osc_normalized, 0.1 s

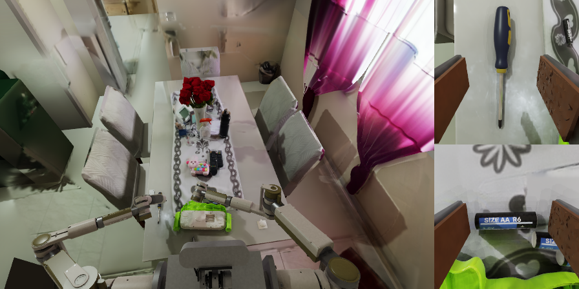R 555 47 28, 26 -4 -97, -14 -99 0, 60. L 489 336 129, 41 4 -91, 10 -100 0, 52. Camera -73 -2 1302, 64 -2 -77, -4 -100 0

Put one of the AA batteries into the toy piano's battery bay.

[-0.002, 0.001, -0.006, 0.000, 0.000, 0.000, -0.45, 0.000, 0.000, 0.000, 0.000, 0.000, 0.000, -0.24]
